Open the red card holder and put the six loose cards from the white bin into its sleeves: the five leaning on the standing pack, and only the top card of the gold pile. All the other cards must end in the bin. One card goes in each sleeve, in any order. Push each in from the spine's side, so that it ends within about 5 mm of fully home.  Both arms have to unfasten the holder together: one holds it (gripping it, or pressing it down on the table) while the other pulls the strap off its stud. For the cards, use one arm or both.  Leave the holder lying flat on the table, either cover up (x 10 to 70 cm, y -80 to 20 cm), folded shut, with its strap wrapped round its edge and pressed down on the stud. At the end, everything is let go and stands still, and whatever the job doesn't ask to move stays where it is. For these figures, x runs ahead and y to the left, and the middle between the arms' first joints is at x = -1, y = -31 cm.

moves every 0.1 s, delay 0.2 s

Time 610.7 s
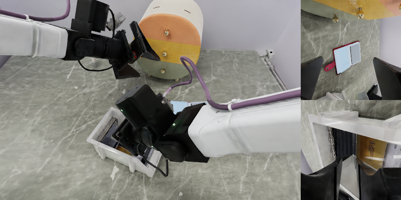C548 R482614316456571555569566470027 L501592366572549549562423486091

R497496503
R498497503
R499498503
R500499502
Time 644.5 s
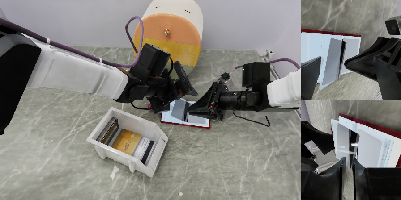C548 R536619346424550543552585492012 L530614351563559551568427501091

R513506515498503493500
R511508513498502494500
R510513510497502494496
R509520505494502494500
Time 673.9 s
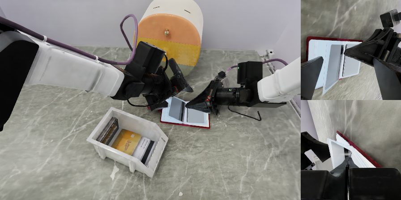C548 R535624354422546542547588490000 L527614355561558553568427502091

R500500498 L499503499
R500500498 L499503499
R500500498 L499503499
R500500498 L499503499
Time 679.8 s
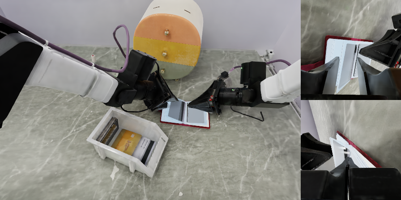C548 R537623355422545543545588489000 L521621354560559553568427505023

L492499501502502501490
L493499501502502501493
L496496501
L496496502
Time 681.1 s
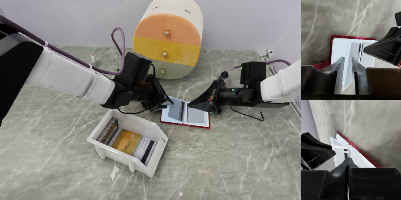C548 R537623355422545543545588489000 L520621354562559552568427501012

L499496502
L499496502
L500496503
L501496503
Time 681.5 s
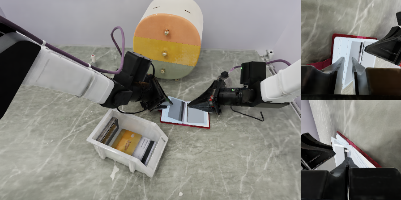C548 R537623355422545543545588489000 L519621353562560551569427502012

L501496503
L501496503
R498500499 L501497503
R497501498 L501498503
R495502498500499500500 L501499503
R494502497 L501500502500499499500
R493502496500498500500 L501500502
R494502496 L501500502
R492502495 L501500502
R491502495499497500500 L501500503
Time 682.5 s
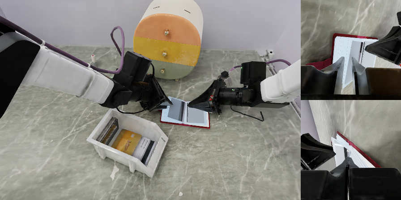C548 R537623355422545544546588490000 L519622353561560551569427502012

R490502494499497500500 L501500502
R489502493499496500500 L501500502
R488502492499496500500 L501500502
R488502491498496501500 L501500502
R489502491498496501500 L501500502
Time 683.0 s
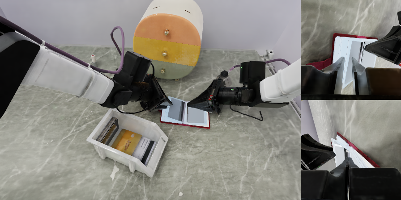C548 R537623355423546544547588490000 L519622353561560551569427503012

R490502490498496502500 L501500502
R491501490498496502500
R491501490498496502500
R491501490498496502500
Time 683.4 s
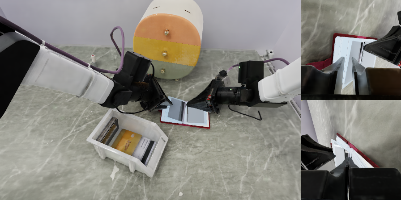C548 R536624356423546544548587491000 L519622353561560551569427503012

R491501490498496502500
R492501490498496502500
R493501490497496502500
R493501491497496502500
R493501491497496502500
R494501491498497502500
R494500492498497502500
R495500493498497502500
R495500492498497502500
R495500493498497502500
R496500493498498502500
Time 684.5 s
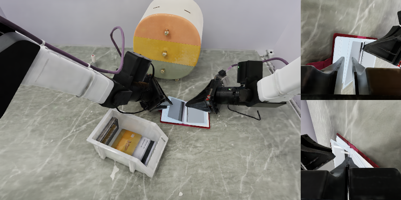C548 R535624355423547544548587492000 L519622353561560551568427503012

R496501493498498502500
R496500494498498502500
R496501493498498502500
R496500494498498502500
R496500494498498502500
R497500494498498502500
R497500495498498502500
R497500495498498502500
R498500496
R498500497
R499500498
hold
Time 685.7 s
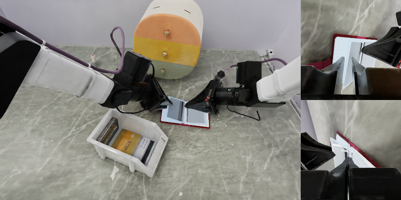C548 R535624354422546542547588491000 L519622354561560551568427503012

hold
hold
R500499500
R499499500
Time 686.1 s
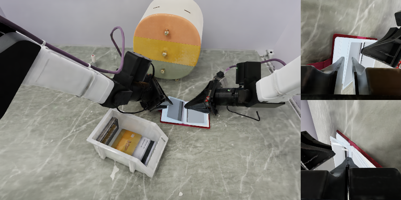C548 R534624354421546541547588491000 L519622354561560552568427503012

R498499500
R497499499
R497499499
R498499500
R498499500
R498499500
R498499500
R498499500
R498499500
R498499500
R498499500
R498499500
R498499500
R498499500
R498499500
R502499501 L500499501
R507499503500502500500 L501498502500499499500
R517493500501503494500 L501496502
R526487497502504489500 L501495502
R534479488502504487514 L501494502501499499500
R542471487504505486510 L501493501
R543468495508506487509 L501492501
R547467497509507488512 L503490501502501498507
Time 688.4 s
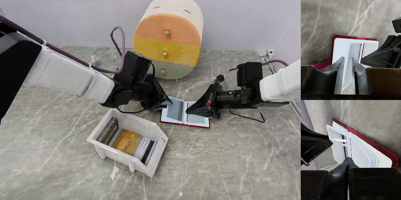C548 R536622345422552535551585487011 L520622354561560552568427503012

R545463497510505490513 L505488501502502498507
R541461497511504491510 L506487500503503498506
R542459494512504492511 L508487498503505498514
R542461490512504493510 L510485497503507497514
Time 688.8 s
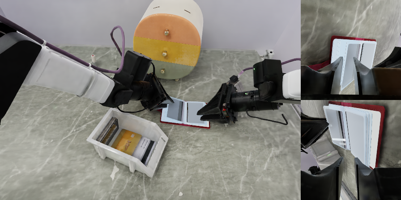C548 R545616338426558535556581483022 L520621354562559552568427503018

R540464489511504494507 L511485497503507497510
R540466486511503495507 L511486495503508498515
R539467483511502496507 L513484494503509497514
R536468482511501496505 L514484493503510497510
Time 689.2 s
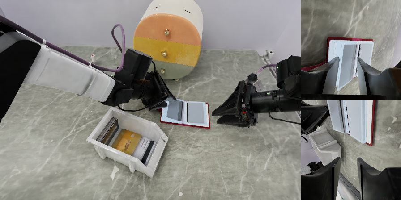C548 R553610331429560537559579483034 L521619355563558552567426500034

R528473491511501497500 L515485492503510497513
R519478500511501497500 L518482491503509497512
R514483508511501497500 L521480490502508497520
R513484513512502496500 L523481488501507497512
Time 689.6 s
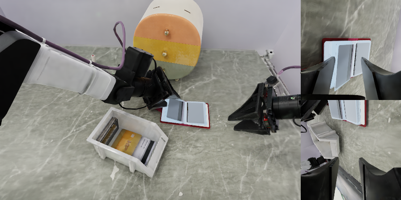C548 R559606323429561536559579482039 L523617355566556550566425496055

R514483515512503496500 L523479489501506497520
R514483516513503496500 L525479488501506497513
R512485516512502496500 L529476486502506497518
R510488515510502497500 L531475484501505497510
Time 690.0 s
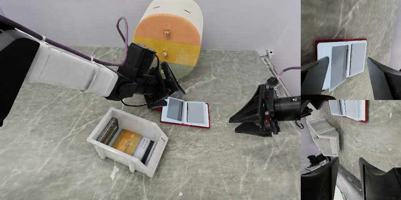C548 R559605322429560537559579484039 L525615356566556550567426495077

R507493512507501498500 L538470482501506496512
R504495509504501499500 L544467481501506495506
R503496506 L550467482501506494500
R501498503 L553467484501505493500
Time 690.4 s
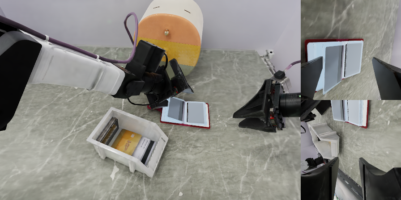C548 R562602325431559542561579489039 L530614354564559550570429495091

L553470487502504493500
L551473490502503493500
L541475491503503493500
L534474492503503492500
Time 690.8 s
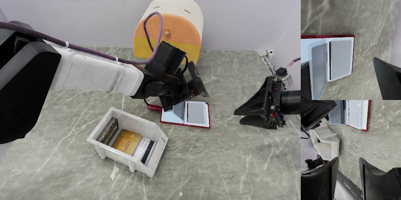C548 R562602326432559543561579491039 L541615351563561548572431494091

L528473492503503491500
L527475491502504491500
R486498495499502500500 L525465491504504490500
R472495490499504499500 L523455490505505488500
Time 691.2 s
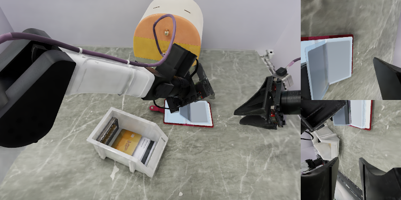C548 R562602326432559543561579490039 L544616352561562549573432495091

R460494486499506498500 L522445490506505487500
R467500487497505498500 L522445490505505487500
R470503492496508497500 L508442488504505487500
R472507494495511496500 L493438487503505487500
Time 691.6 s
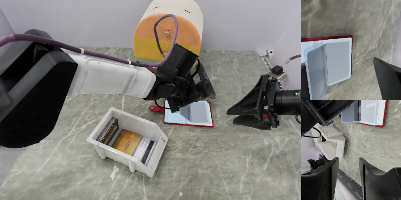C548 R551597322431557545561579494039 L544616352561562550573432495091

R465508490495512495500 L480434486501505487500
R473506493496510496500 L486434488502505487500
R477505498497513496500 L481435497504504486500
R476507499496514495500 L478439500505505487500
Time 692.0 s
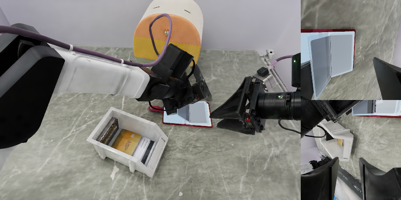C548 R540595318433558546561578491039 L537614349560564547574433497091

R468509494496514495500 L472441497506506487500
R475507496497512495500 L485436499508507485500
R478506500498515495500 L485435500510507485500
R478507502498516494500 L485438501510508484500
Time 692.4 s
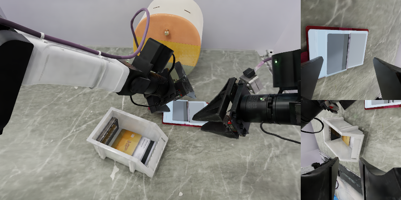C548 R528593314435559548562577487039 L524614350557567546575434503091

R470507498499516494500 L478442500510509485500
R478506500500514495500 L487441503511508485500
R479504506501516495505 L489437511513508484500
R477502509502518495505 L491435515515508484500
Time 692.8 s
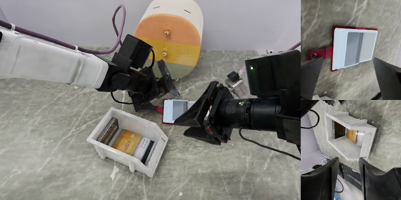C548 R517593310439563548564575482039 L512614351558568545575434505091

R468499508503517495500 L486436517515509484500
R474497510503515496500 L491437514515508485500
R476497518504515497500 L495432519517509485500
R476499522505515498500 L499427522518510484500
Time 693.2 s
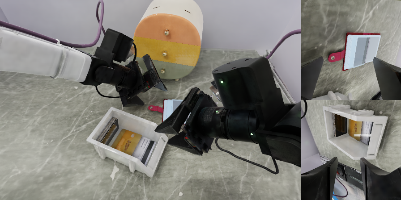C548 R508593306444566550565572477043 L503613357559567546573432505091

R482501521505512498500 L506429518517510485500
R488500516505509499500 L511430515517509485500
R486498518506509499500 L508429519517509486500
R487497517506509499500 L511434514516509487500
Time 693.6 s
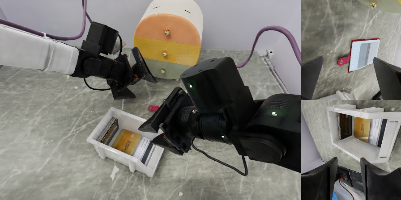C548 R502594308448568552565571473043 L498609362561563548571430502091

R474501519506507499500 L512435513515508487500
R466505521505507499500 L513442508514507488500
R465506523505507499500 L516448501512508489500
R462508524506507499500 L518448500512508489500
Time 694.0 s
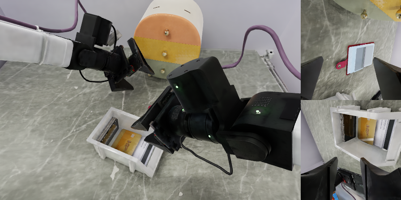C548 R496595310450568554565571472043 L496606366563560549570428499091

R463508525506507500500 L518449500512508489500
R470506523506506500500 L517449501512508489500
R479510520506506500500 L516450502512507490500
R489512516506506500500 L514453503512506491500
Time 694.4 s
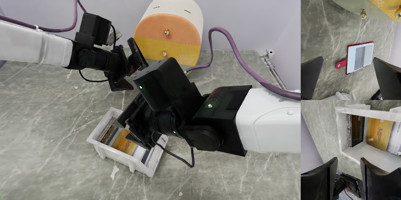C548 R484599314450568553565570471043 L497605365565559548569427498091

R493515514506506500500 L511461502510504493500
R495521513506506499500 L506477501506502496500
R498519511505505498500 L503496500
R501522509505505497500 L500509499
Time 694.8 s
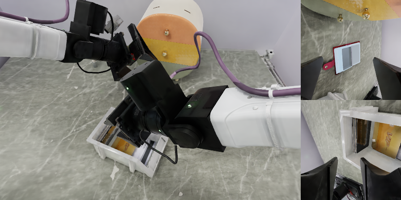C548 R480601316449566555563572471043 L500591367572547551561422486091

R503523508504505497500 L499512499497499502500
R504525508504505497500 L499512499497499502500
R505523506504505496500 L499512499497499502500
R505521506504505496500 L499512499497499502500
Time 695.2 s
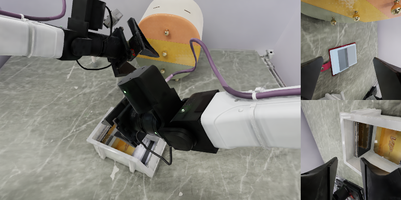C548 R479604317449565556562573472043 L501590367572546551561422485091

R505519507504505496500 L499511499497500502500
R504521507504505496500 L499511499497500502500
R505524506503505496500 L499511499497500502500
R506524505503505495500 L499509499
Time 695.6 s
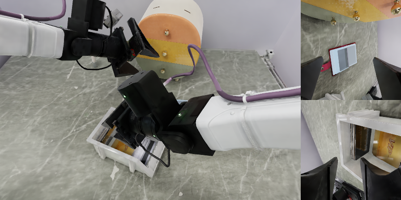C548 R478606318448565556562573472043 L501590367572547551561422485091

R507520505503505496500 L499506500
R507516505503505496500 L500501500
R507514505503505496500
R507514504503505496500 L500498501
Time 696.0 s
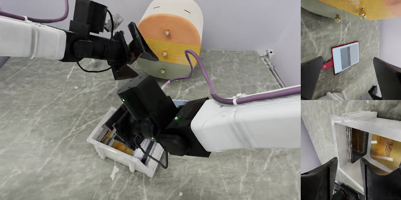C548 R478608318449565556562573472043 L500593366572549550562423487091

R507514504503505496500 L500498501
R507514504503505496500 L500498501
R507513504503504496500 L501498501
R506509504502504497500 L501498501
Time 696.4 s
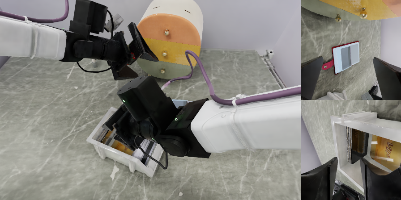C548 R479609318450565557562573472043 L500593366571549550562423487091

R503503504502503498500 L500498501
R501499503
hold
hold
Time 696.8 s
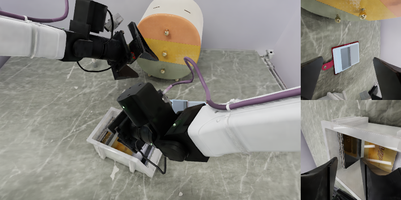C548 R480612319454565560564571471043 L500593366571549550562423487091

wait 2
R498491500501499502500
R498483500502499504500
R509476496500498502500
R520469491499498500500
R530463487498497500484
